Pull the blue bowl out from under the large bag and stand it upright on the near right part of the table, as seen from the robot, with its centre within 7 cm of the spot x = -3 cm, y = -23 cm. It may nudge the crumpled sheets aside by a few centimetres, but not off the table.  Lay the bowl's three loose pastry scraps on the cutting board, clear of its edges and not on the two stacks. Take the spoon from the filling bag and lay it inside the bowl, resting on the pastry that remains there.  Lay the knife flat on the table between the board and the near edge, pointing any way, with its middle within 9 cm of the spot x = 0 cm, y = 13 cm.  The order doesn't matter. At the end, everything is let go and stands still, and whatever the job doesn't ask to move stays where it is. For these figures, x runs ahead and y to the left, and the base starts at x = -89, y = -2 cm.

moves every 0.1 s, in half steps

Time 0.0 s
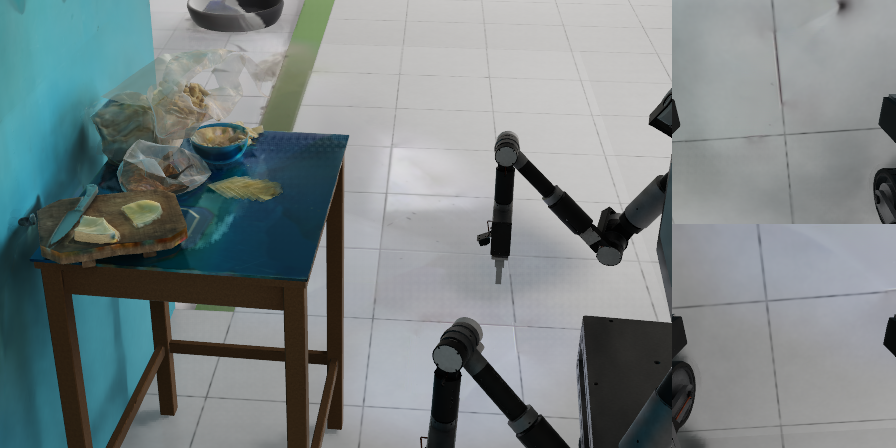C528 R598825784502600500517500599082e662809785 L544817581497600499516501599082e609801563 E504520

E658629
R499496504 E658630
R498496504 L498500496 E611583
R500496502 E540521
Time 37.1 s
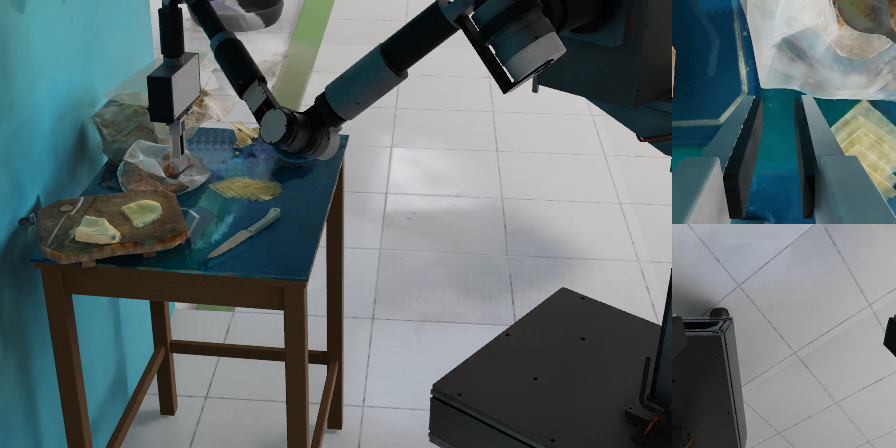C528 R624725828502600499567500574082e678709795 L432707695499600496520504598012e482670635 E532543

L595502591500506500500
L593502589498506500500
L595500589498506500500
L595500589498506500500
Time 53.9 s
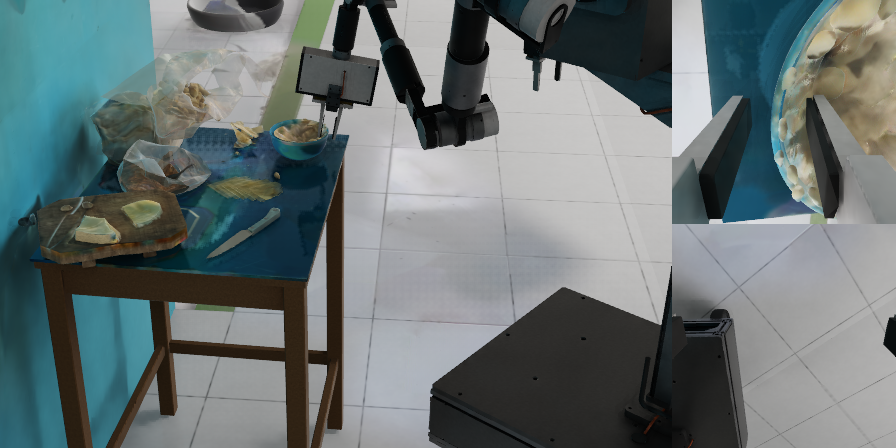C528 R624724828501600499568500574082e684700789 L497719742484599501402484507029e544686669 E532543

L498456490500518500518
L487468484498540498500
L478488478493562497500e417504454
L470496471494566499500e404502442
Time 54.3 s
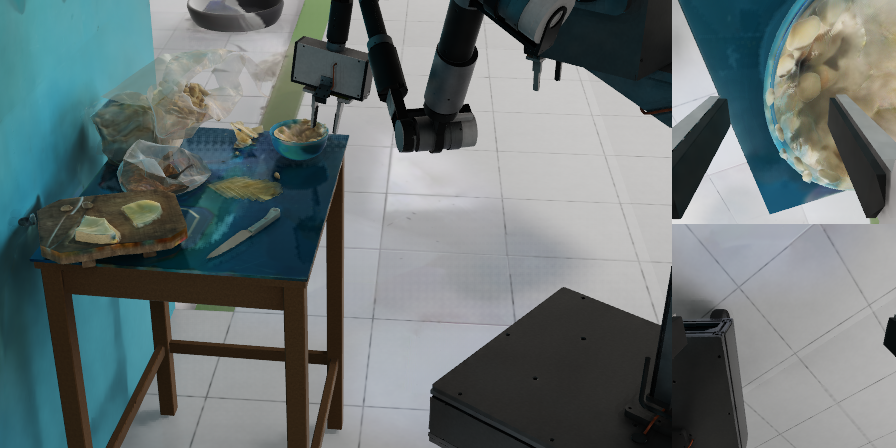C528 R624724828501600499568500574082e684700789 L495714738487599504410486542040e533686665 E532543

L466498467494566501500
L468500469494566499500
L468498471493566497500
L468498469494566499500
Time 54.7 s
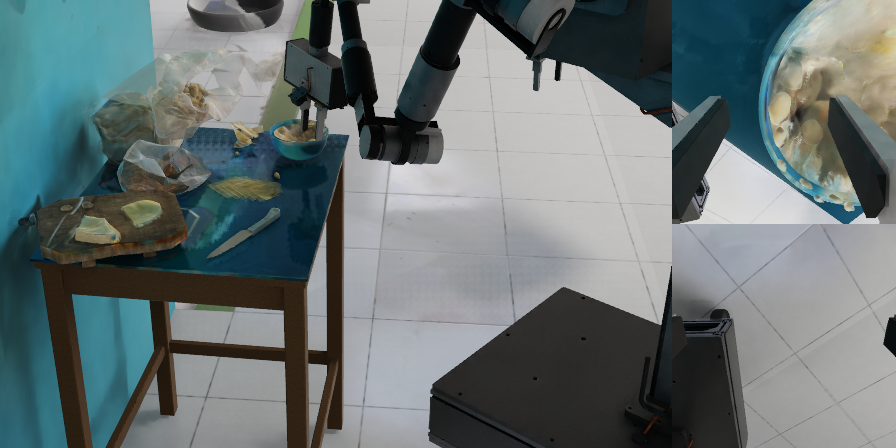C528 R624724828501600499568500574082e684700789 L489714731491599506444490583040e518684654 E532543

L468498469494564499500
L468500467494564499500
L468498469494566499500
L468498467494566499500
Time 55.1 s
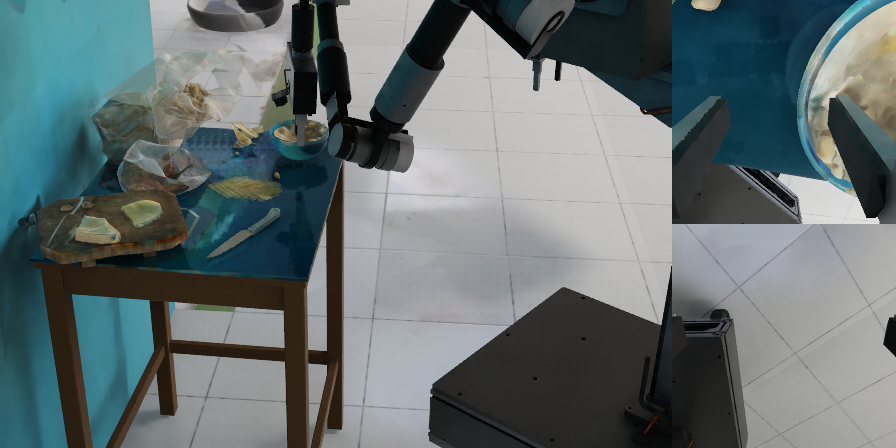C528 R624724828501600499568500574082e684700789 L483714725496600505494495600040e506680646 E532543

L466498469494564499500
L468498469493564497500
L468498469493566497500
L470502471494564499500
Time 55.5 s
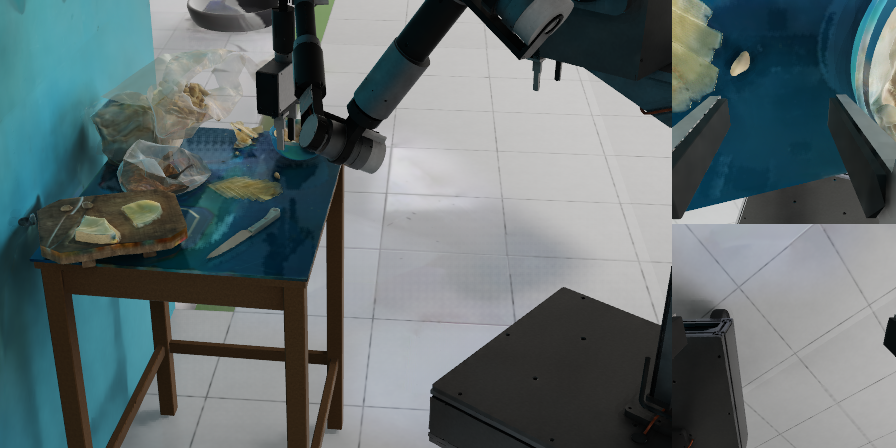C528 R624724828501600499568500574082e684700789 L477714719500600502544498590040e496674638 E532543

L473504472494564499500
L482524481496536499500
L488544490498508500500e510516486
L497530494e513516494
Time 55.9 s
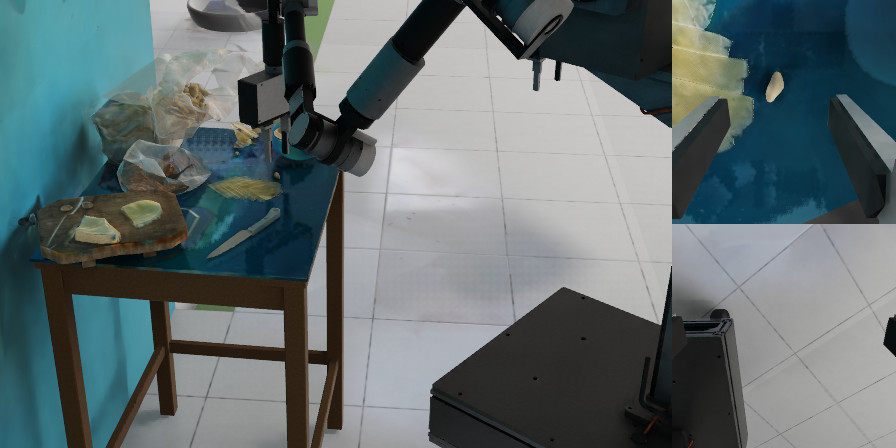C528 R624724828501600499568500574082e684700789 L473720716500600499564500577040e492672634 E532543

L502508500
hold
hold
hold
L500518498502500500486
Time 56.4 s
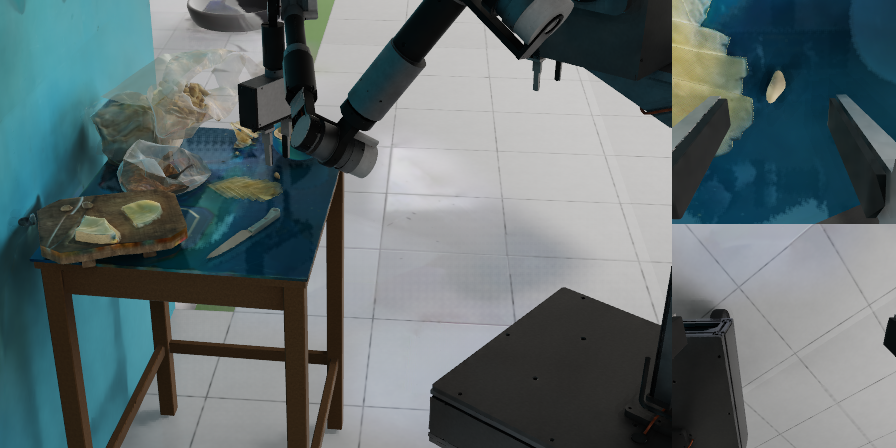C528 R624724828501600499568500574082e684700789 L474721716501600500564500577035e493673634 E532543

L499536494502500502486
L499540494500500500495
L499538496
L500526498
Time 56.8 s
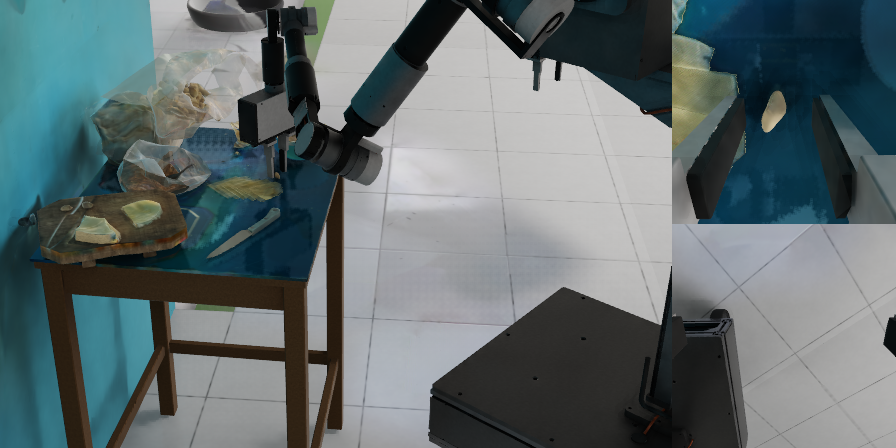C528 R624724828501600499568500574082e684700789 L473728716500600501564499577027e495675632 E532543

L502518500
L502508500
hold
L500500500500500500473
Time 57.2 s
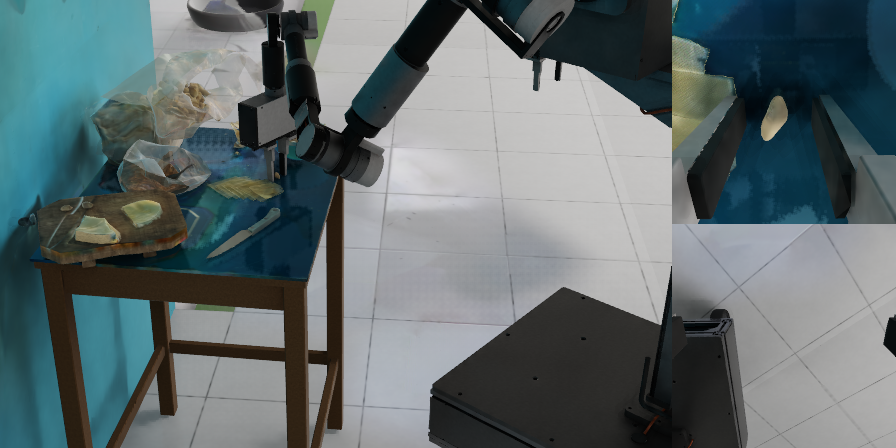C528 R624724828501600499568500574082e684700789 L473730715500600501564499577017e495676631 E532543

L500500500500500500473
L500500500500500500492
L500500500500500500492
L500500500500500500492
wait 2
L500494500
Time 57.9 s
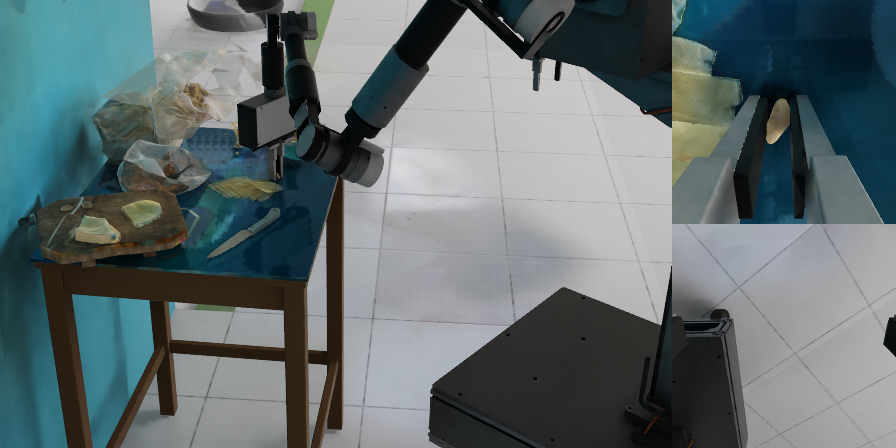C528 R624724828501600499568500574082e684700789 L473730715500600501563499577008e495676631 E532543

L500488500
L500476500
L500468500
L498480502
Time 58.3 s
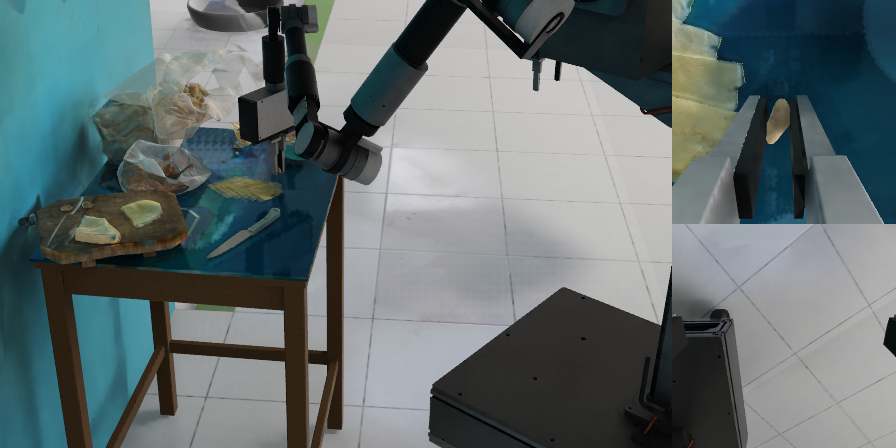C528 R624724828501600499568500574082e684700789 L474726715500600500564500577008e494675632 E532543

L498494502
hold
hold
L498464500
L498430500
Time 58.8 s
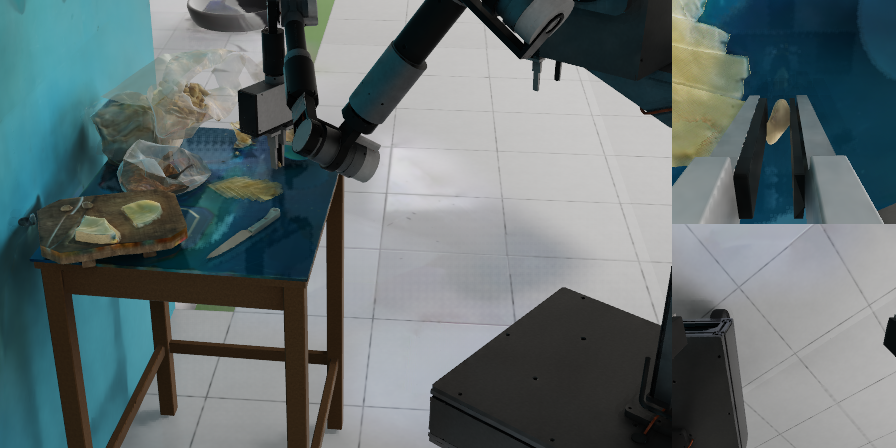C528 R624724828501600499568500574082e684700789 L473721714501600500564500577008e493673632 E532543

L485422495
L473424484500498502492
L439454456500494502492
L411484432502494500492
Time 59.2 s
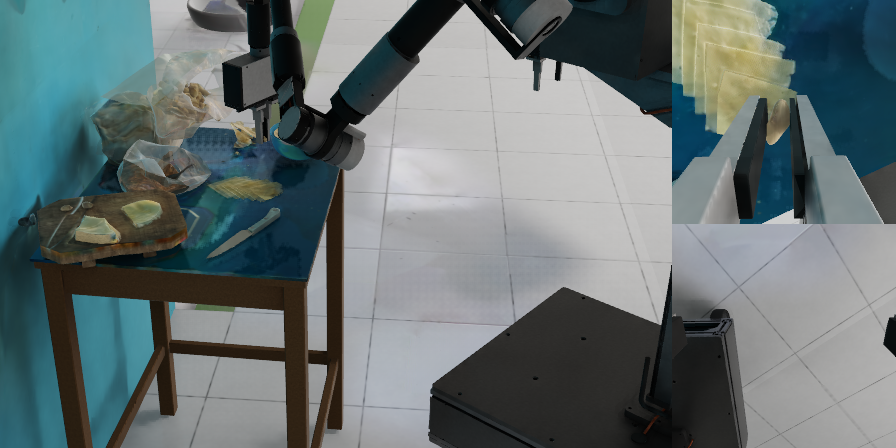C528 R625724829501600499568500573082e684700789 L464708709500600501563499578008e488668630 E532543

L401496422500492500492
L399496423498490502492e483484452
L401496424498492500492e484484458
L403496424500492500492
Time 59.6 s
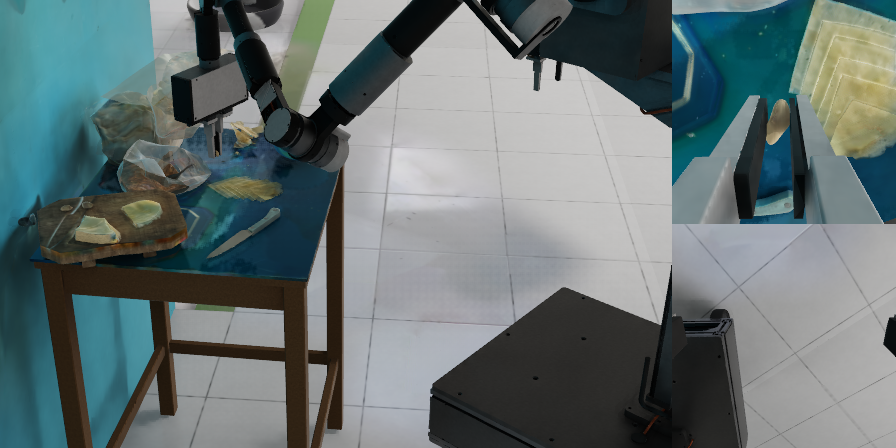C528 R625724829501600499568500573082e684700789 L443708692500600500558500581008e483664620 E532543

L401498422500492500492
L401498422500492500492
L401494424500492500492
L403494424500492500492
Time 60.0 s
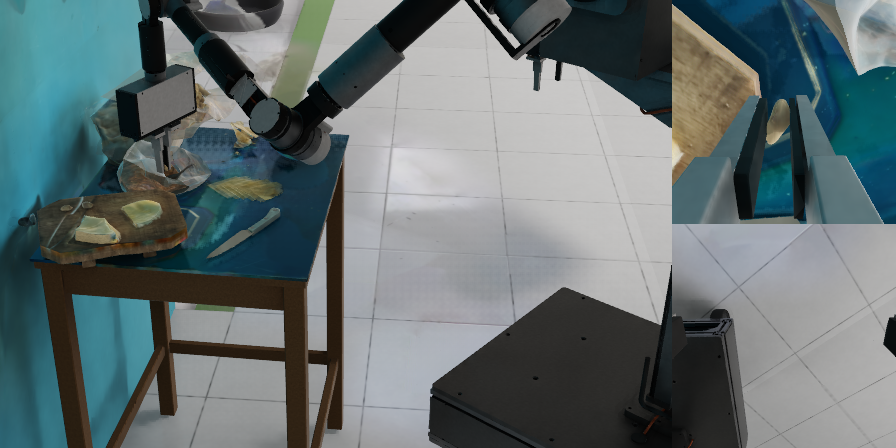C528 R625724829501600499568500573082e684700789 L422708676500600501554499584008e479657612 E532543

L403496424500492502492
L401496424498492500492
L422512441e485472509
L441528456500496500492e494486511
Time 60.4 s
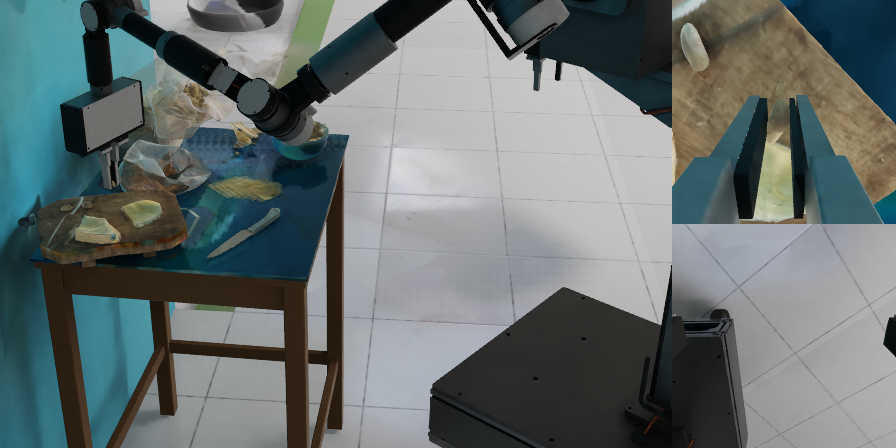C528 R625724829501600499568500573082e684700789 L403710662500600500550500587008e475650611 E532543

L474536480
L495532495
L502518500500500500514
L502504500500500500513
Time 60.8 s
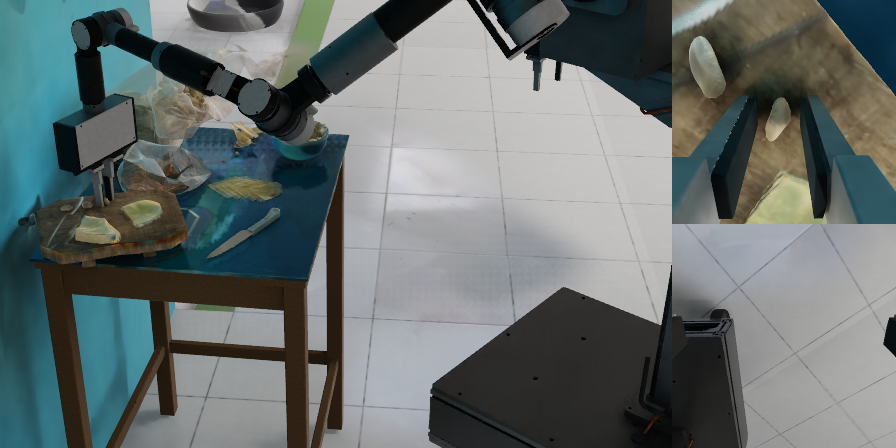C528 R624724829501600499568500574082e684700789 L401715660500600500549500587020e475650612 E532543

hold
hold
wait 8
L503468508500496500494
L509438515502494500494
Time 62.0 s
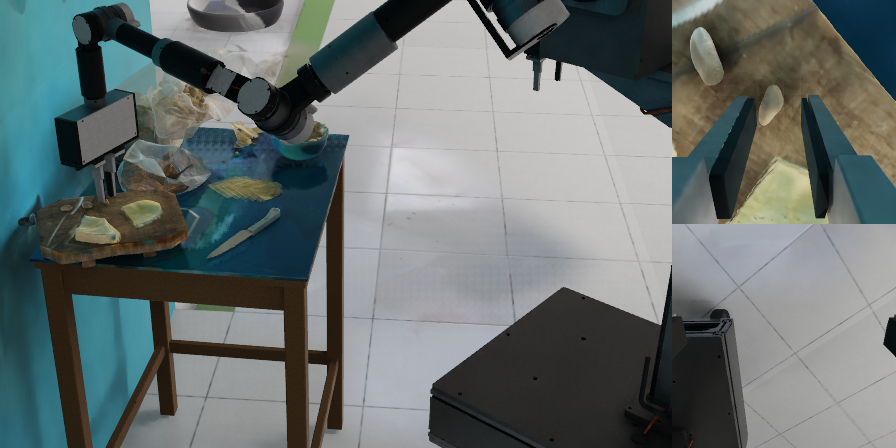C528 R624724829501600499568500574082e684700789 L402711661501600500548499588017e475650613 E532543

L518454535506478497500
L528480552507460495500
L534492563509456492500
L538498566509456492500
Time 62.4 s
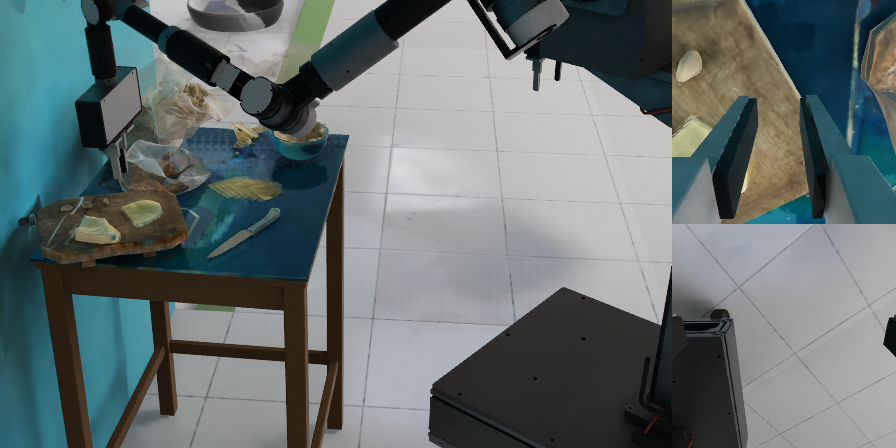C528 R624724829501600499568500574082e684700789 L408706672504600506520493598017e476651617 E532543

L538498566509458492500
L540500564509458492500
L538500566509456492500
L538500568509458492500
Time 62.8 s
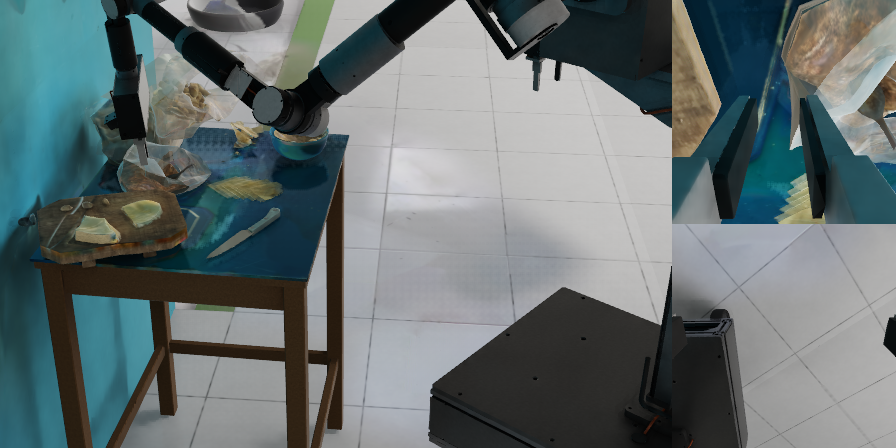C528 R624724828501600499568500574082e684700789 L416706686506599514485487598017e480657625 E532543

L540498566509458492500
L540500566509458492500
L540500566509458492500e535534549
L540500564508458490500e539534550
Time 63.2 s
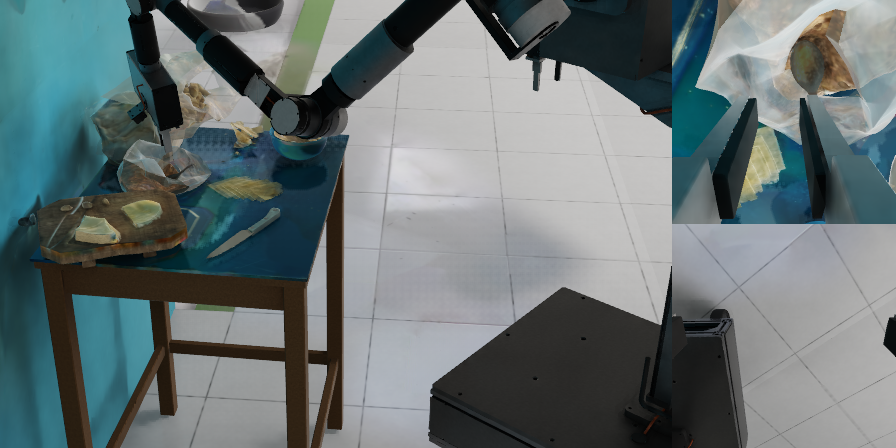C528 R624724828501600499568500574082e684700789 L425706699506597522453483586017e487664633 E532543

L538506564509460492500
L532514557507464495500
L521534541505482495500
L510550523
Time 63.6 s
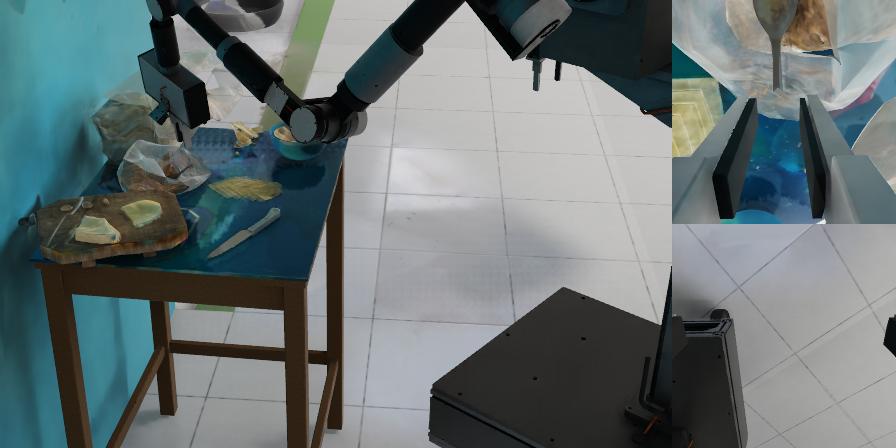C528 R624724828501600499568500574082e684700789 L430711710505596528435481574017e493670640 E532543

L504530509
L502506502
hold
hold
L501522506
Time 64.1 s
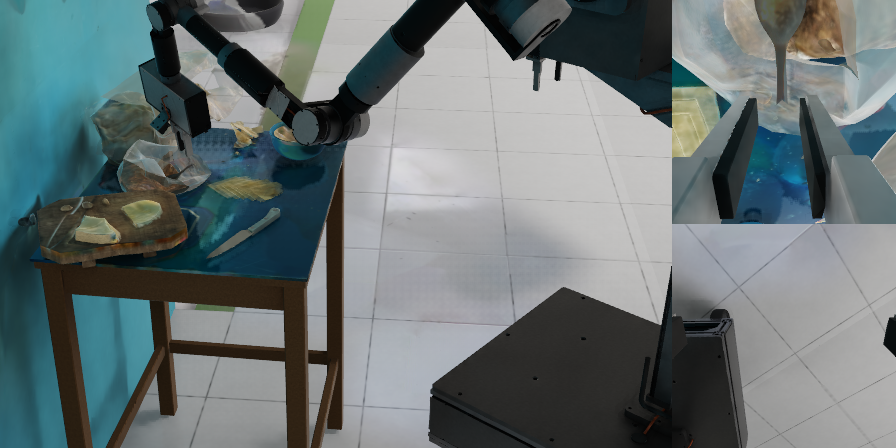C528 R624724828501600499568500574082e684700789 L430714711505596528435482574017e494671640 E532543

L502544512500502502500
L504544509
L503536508
L503532508
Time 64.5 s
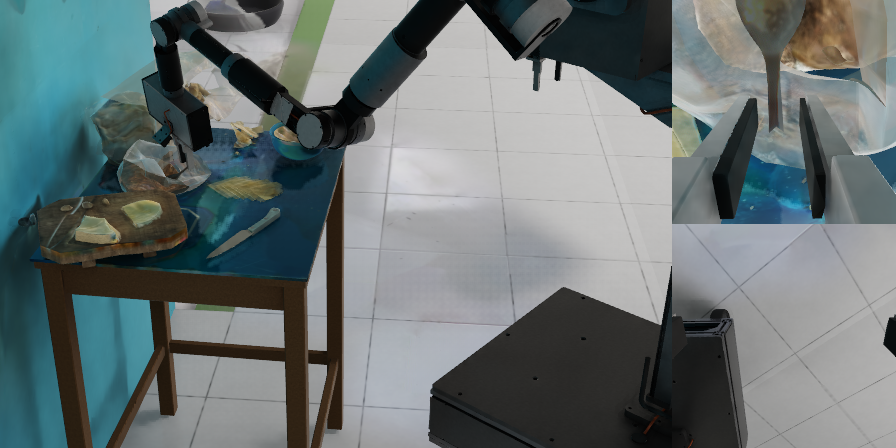C528 R624724828501600499568500574082e684700789 L430722713504596528436481574017e496672640 E532543

L501528508
L501514504
hold
L502500500500502500495
